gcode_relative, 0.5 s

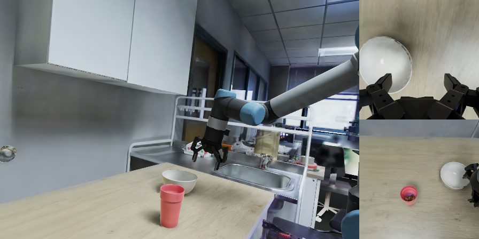R 530 -14 139, 19 -1 -98, -97 -14 -19, 85. Camera 192 743 347, 53 -84 -5, -84 -54 10

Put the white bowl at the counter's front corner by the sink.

G91 G1 X13.2 Y6.0 Z-26.2 A1.5 B-1.1 C-5.3 S84.9
